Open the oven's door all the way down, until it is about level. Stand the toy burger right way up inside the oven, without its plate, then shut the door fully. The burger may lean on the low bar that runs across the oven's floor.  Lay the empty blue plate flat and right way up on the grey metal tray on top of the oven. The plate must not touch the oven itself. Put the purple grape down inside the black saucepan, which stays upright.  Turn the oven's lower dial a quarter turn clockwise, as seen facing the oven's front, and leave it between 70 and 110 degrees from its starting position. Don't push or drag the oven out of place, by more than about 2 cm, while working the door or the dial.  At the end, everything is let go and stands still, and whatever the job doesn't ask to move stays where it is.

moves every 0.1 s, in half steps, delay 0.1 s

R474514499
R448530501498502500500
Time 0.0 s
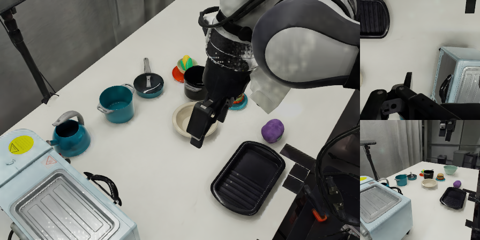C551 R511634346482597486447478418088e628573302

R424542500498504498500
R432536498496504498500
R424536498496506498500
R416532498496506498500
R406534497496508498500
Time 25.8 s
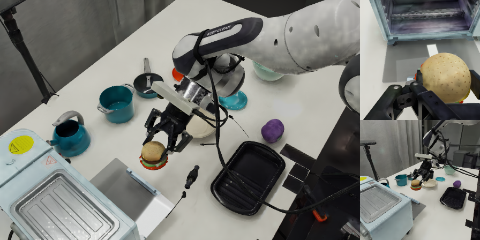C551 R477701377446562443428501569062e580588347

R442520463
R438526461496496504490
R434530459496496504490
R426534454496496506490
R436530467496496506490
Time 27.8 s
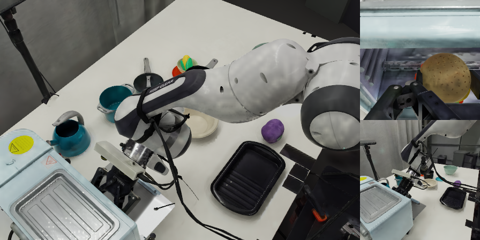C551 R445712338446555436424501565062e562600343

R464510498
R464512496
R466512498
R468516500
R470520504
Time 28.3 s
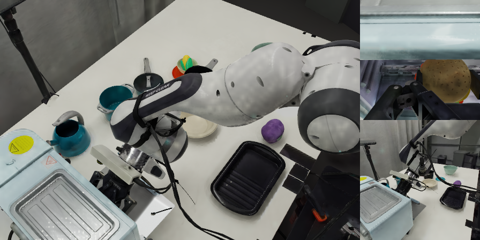C551 R443713336446555436424501565062e561601343

R472518505
R472514507
R474510507
R474506507
R474504507
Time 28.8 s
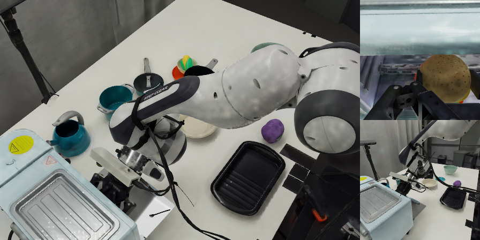C551 R443715336446555436424501565062e560602343

R474504507
R478506505
R484506503
R492504502
hold
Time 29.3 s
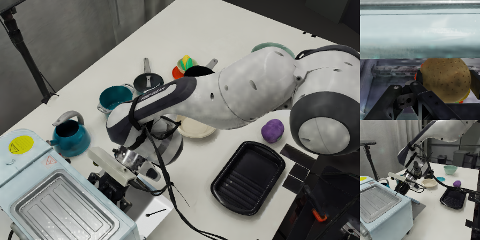C551 R439715337445554436425500566062e559604344

hold
hold
hold
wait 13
R502500498500498500525
R502498498500498500525
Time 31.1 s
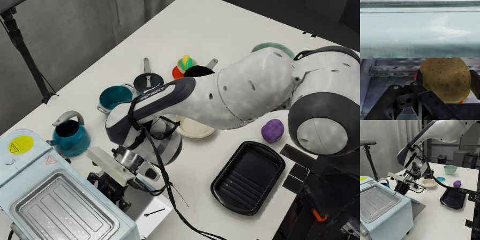C551 R439715337445554437425500566062e559604344

R502500498500498500525
R502500498500498500519
R502500498500498500510
R502500498
R502500498
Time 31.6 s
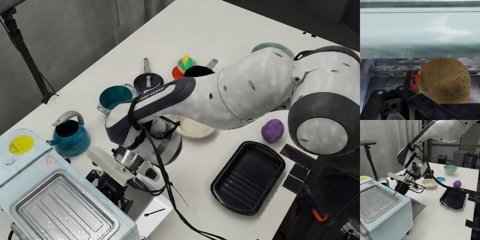C551 R439715337445554437425500566087e559604344

R504500498
R502500500
R502500500
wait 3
R517492521
R534486540
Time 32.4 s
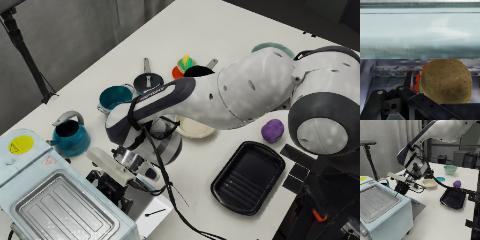C551 R439715337445554436424500565087e560603344

R551478559
R560474571
R562474579
R560478581
R549484566
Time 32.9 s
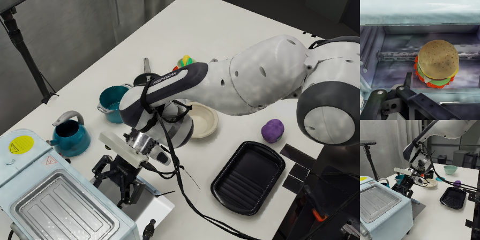C551 R449711350445554436424501565087e564600347

R538492568500500502481
R530500575500500502481
R524504581500498502484
R515510591500498502471
R503516598500498504478
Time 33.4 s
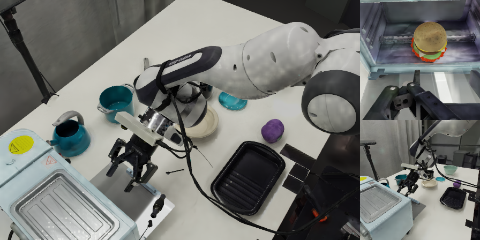C551 R457709363446555436424501565066e568600351

R495524600500500504480
R489532601498500502467
R487536601498500502476
R485536597498500502477
R482530575496500502486
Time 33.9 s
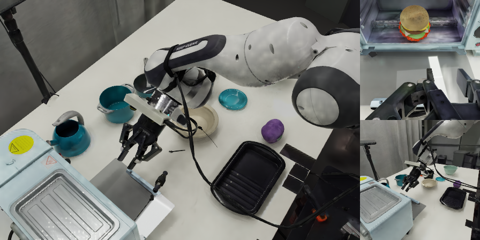C551 R459711379445555437425500566032e568604356

R481528567496500502473
R481526559496498500477
R483524555498498500480
R483522551498500500490
R484520545
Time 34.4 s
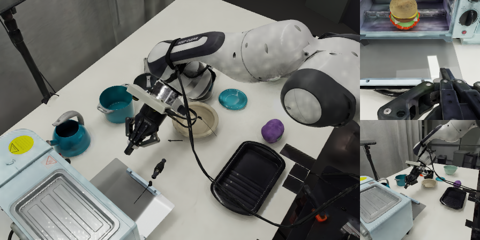C551 R459714390445554436424500565000e567611362

R486520539
R486518535
R488518533
R488518533
R488518531
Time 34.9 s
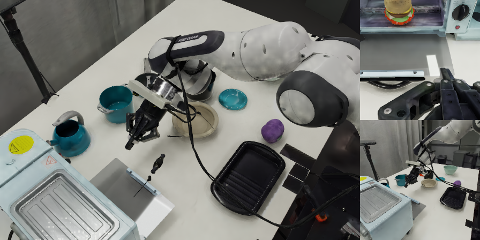C551 R459715394445554436424500565000e566615364

R487518527
R489516521
R489516517
R489514513
R489514513
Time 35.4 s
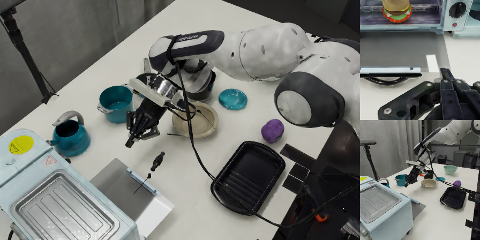C551 R459715396445554436424500565000e566617365

R489512513
R491512511
R492508508
R494504506
R498500504
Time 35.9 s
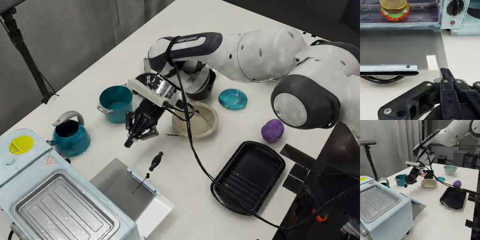C551 R458717397445553436424501565000e565619366

hold
R502496500
R502498498
hold
R502498496
R502498496
R502498496
R502498498
R502498498
R502498498
R502498496
R502498498
hold
R502498498
R502498498
R498524492506500496500
R493550486510500491500
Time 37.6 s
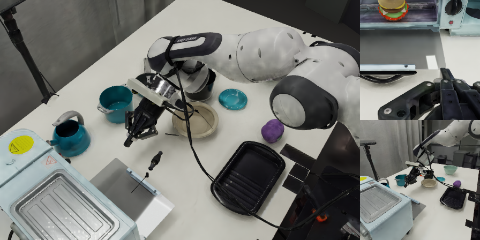C551 R457717397445553436424501565000e565620366

R487572483515500489500
R481588483517500487500
R473586481517502487500
R469578482515502489500
R467558482512502493500
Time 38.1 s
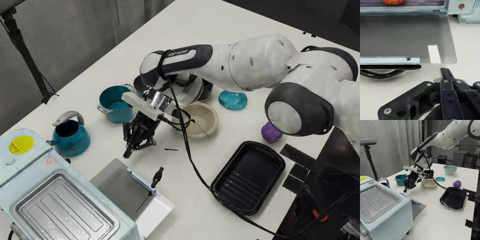C551 R455728392450562440424501565000e561621363

R465542482508502498500
R469520490
R474506493
R478486501500504502500
R482466503
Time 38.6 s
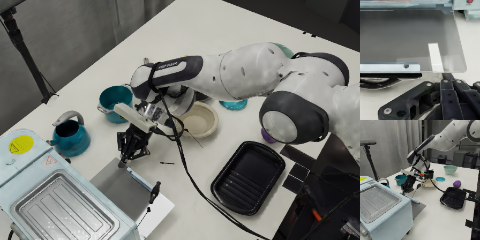C551 R452731388451564441423501564000e559622361

R480440501494504506500
R478418495493502510500
R471400481487502513500
R466390472485502515500
R458392458481504517500
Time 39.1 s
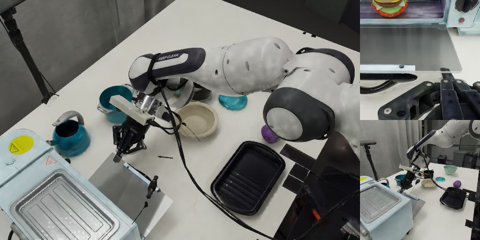C551 R449721387450562439423501564000e560618360

R453396446481504517500
R447410437479504517500
R442422431479502517500
R445442437481502517500
R451458446483504515500
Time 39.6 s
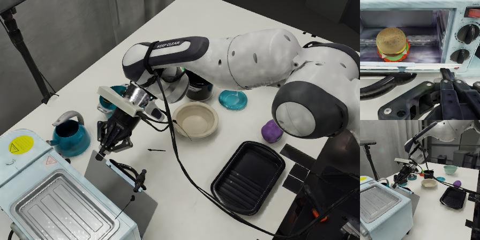C551 R439703375444549433423501564000e561613357

R460472460487504511500
R464482470491504511500
R469488478492504508500
R469492482492504508500
R471494485494504508500
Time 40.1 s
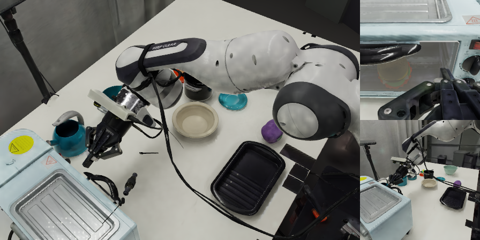C551 R435699368443543430423501564000e560613356

R476498491494504506500
R476502493494504506500
R474502493494506506500
R472504493494506506500
R472506493494506506500
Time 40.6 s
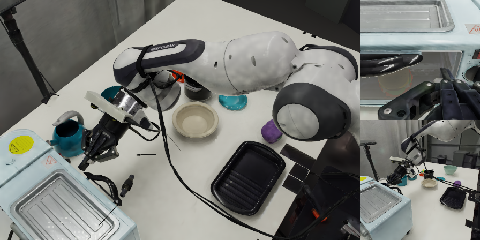C551 R433697365442541429423502564000e560613356

R474506497496504506500
R476508501498506506500
R478508505498506506500
R478508507498506506500
R478508509498506506500
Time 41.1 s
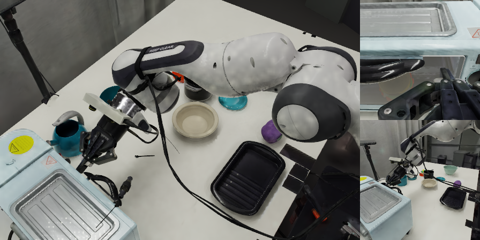C551 R432697364442540429423502564000e559614356

R478508509498506506500
R482508509500504506500
R486506507
R488502507
R492498506
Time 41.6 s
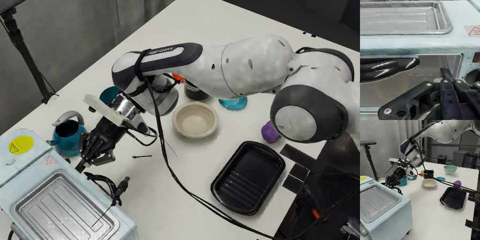C551 R430699364440538430424501565000e559615356

R496496504
R500496502
hold
hold
hold
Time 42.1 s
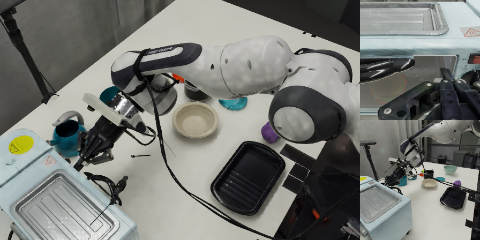C551 R430698365439538430424500566000e559616357

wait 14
R515504521
R528508545
R523528557496502502514
R511548564494506504513
R487570553490508509525
R466576542489510511516
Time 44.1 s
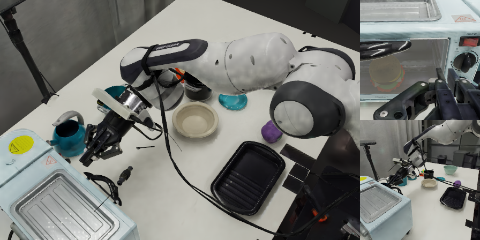C551 R434701372438536431426501567013e560618360

R457562526491508511514
R451550515490508509513
R448536509492506508507
R448526507494506508506
R452522502498504506500
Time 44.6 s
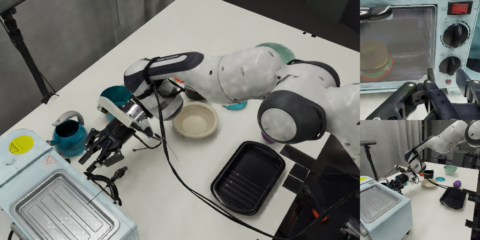C551 R429712375433529432429502570035e558629363

R456518496
R460516494
R462514494
R462514494
R464514496
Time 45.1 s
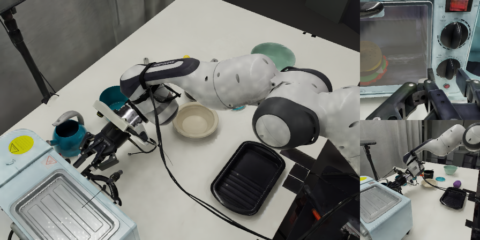C551 R426713373433528431428501570035e556633363

R464514496
R468514500
R472512503
R476512505500506500500
R478510507500506498500
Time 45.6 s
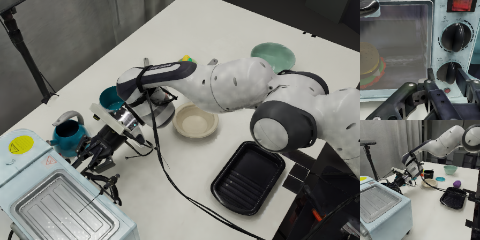C551 R424714372433528431428500570035e555634362

R478510507
R482510505
R486508503
R492504502
hold
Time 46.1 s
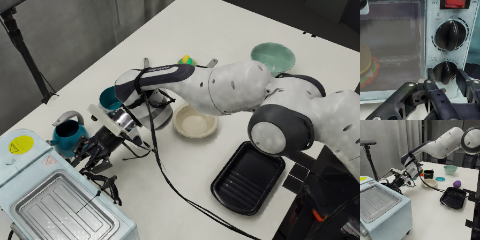C551 R421715372432528433430500571035e554636362

hold
hold
hold
R500500504500500500465
R500500504502500500465
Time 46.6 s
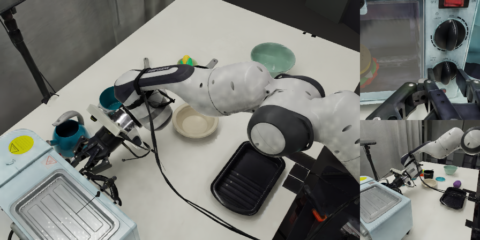C551 R422715372432528432430501571032e554636362

R498500504502502500468
R500496506502502500478
R502496500502502500487
R504496498502500500492
R504496498502500500492
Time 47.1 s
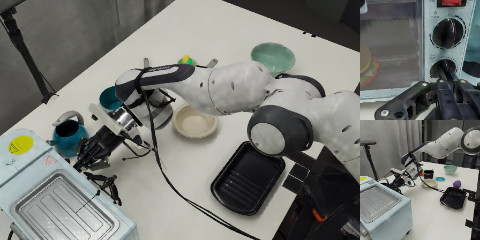C551 R422715373432528433430501572008e554636362

R504496498502500500492
R504496498
R504496498
R504496498
R504496498
R504496498477510475492
R504496496451520450492
R504496498430528432492
R504496498422532422492
R504496498418534418491
R504496498418534416491
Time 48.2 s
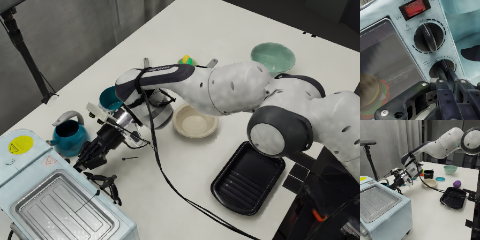C551 R422715373432527432452554569009e554636362

R504496498418534416491
R502498498418536416491
R502498498417536414491
R502498498417536414491
R504498498443526439491
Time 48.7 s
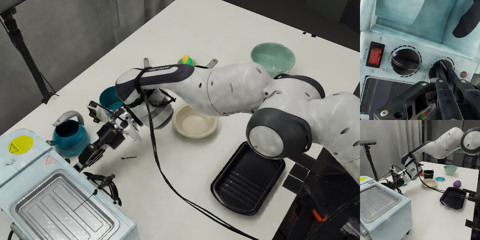C551 R422715373432526431500593536009e553636361

R504500498468516464491
R504500498487508483491
R502500498496504492491
R502500496
R502500496
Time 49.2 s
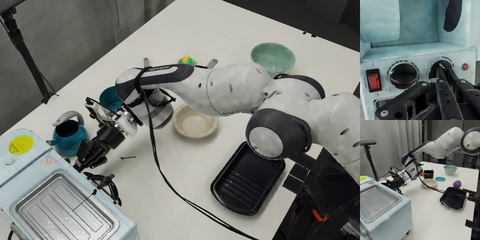C551 R422715373432526432521596516009e553636361

R502500496
R502500496
R502500496502502498522
R502500496502502498522
R504500496502502498521
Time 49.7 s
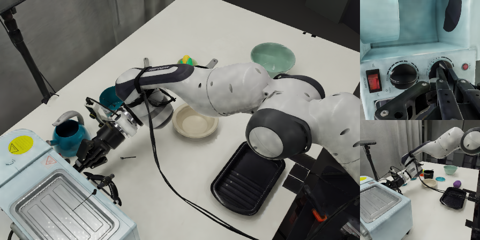C551 R422715374432527432522596516018e553636361

R506498494502500498513
R506496492
R508496492
R508496492
R508496492
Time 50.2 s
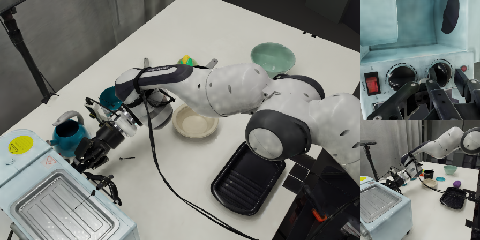C551 R421715374431528433523596516030e553636360

R506496494
R506498494
R504500496
hold
R523494521
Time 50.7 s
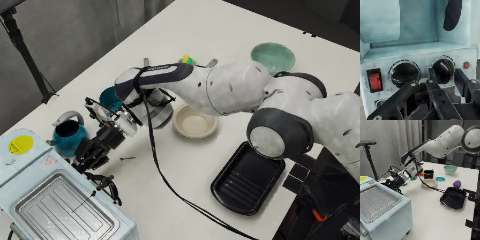C551 R422714373432528432523596516030e553633360

R544486540
R544484542
R572456542508496498500
R596434537516492493500
R622416532527488487500
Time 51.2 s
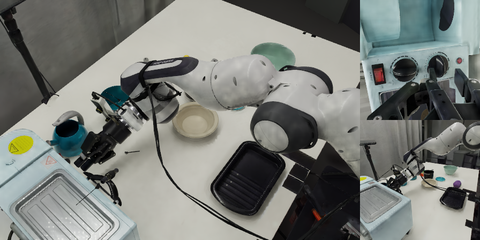C551 R429712379432531434526595518030e557626360

R642404529533486482500
R640420529533486480500
R632442529531486480500
R622464530529488480500
R591486519519490485500
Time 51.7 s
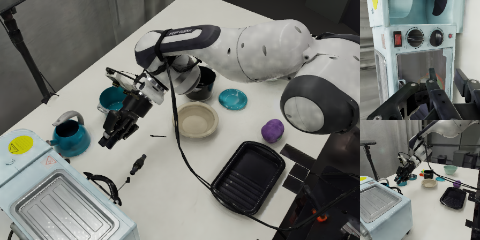C551 R449697387440552439534586539030e565606356

R581500526519490483505
R580508536521488483505
R583512548527488481500
R566508541521490485500
R566506545523490485500
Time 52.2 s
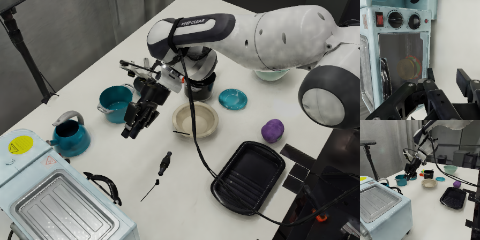C551 R463697393448564443539577550036e570599353

R569508549525490483500
R575510556527490481500
R560508545523492485500
R563508547523492485506
R567510551525490483506
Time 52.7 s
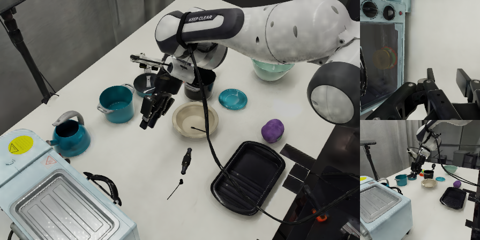C551 R476698402457576452544564563037e573595351

R575512558527488481505
R561510547523490485500
R563508549523490485500
R567510551525490485500
R575510558527488483500
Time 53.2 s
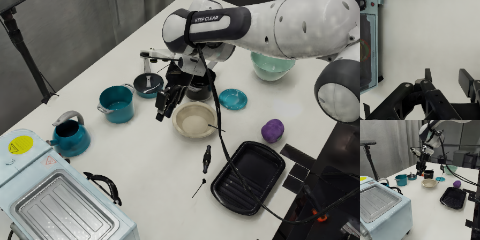C551 R488699412467587462547550573042e575592349

R561508547523488485500
R563508547523488485506
R567508553525486485506
R575510558529486482500
R563508547523486485500
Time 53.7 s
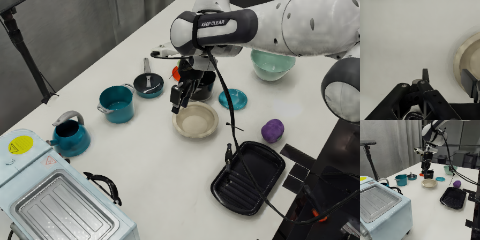C551 R500701421478594475549533581048e577590347

R563508547523486485500
R567508553523486485500
R575508560527486483500
R561506549521486485500
R563504549523486485506
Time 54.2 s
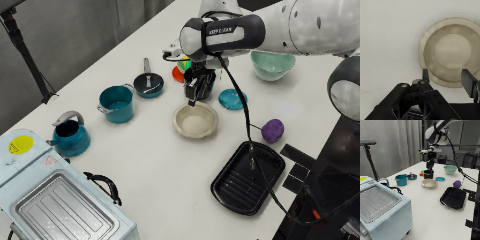C551 R513702431487598488548517586048e579588345

R565504551525486483506
R573506558527484481505
R558504545521486485500
R559508547521488485500
R563510553521488483500
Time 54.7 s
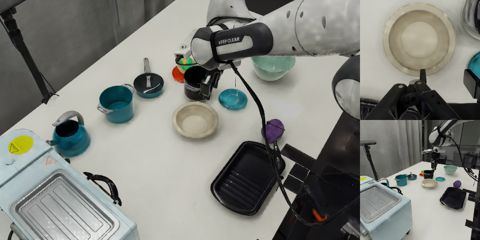C551 R523703439496600501545501589054e580587344

R571514558525486481500
R557512547519488485500
R552524545515490487500
R553536547515490487500
R557548555515490487500
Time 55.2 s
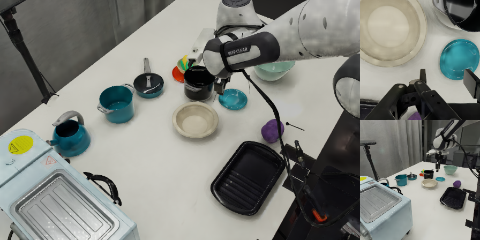C551 R535705447503599513542487590054e581587344

R545546548511490487500
R536562544507490490500
R528568543504490492500
R524572541502490494500
R520570539502492494500
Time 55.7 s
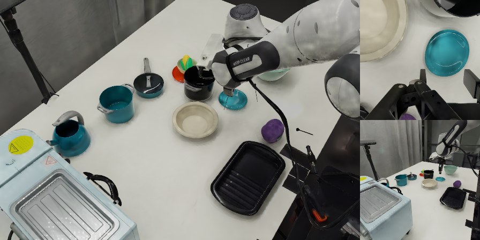C551 R544714453507598519540480590054e579589347

R510554532500492496500
R497550524500492498500
R489544521498492500500
R487542519498492500500
R487540519498492500500
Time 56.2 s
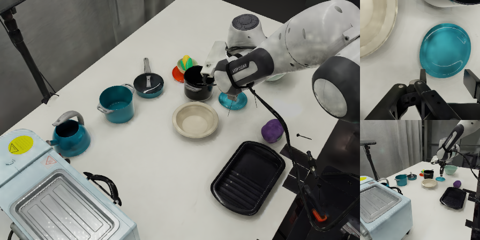C551 R547721455509598519539479590054e576593350

R487538521500492500500
R487538521500492500500
R489538521498494500500
R489538519498494498500
R489532519498492498500
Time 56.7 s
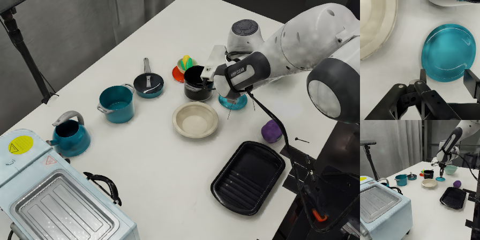C551 R547725455509598519539479589054e575594352

R487526521498492500500
R485520521498492500500
R485518521498492500500
R485516521498494500500
R485518521498494500500
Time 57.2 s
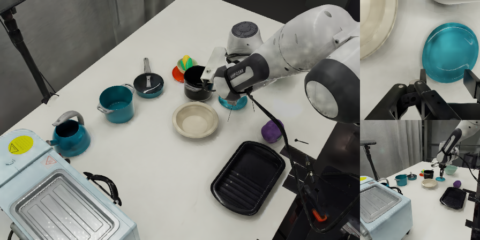C551 R547726455508598519538479590054e575596353

R489516519
R493512514
R496506508
hold
R498498496
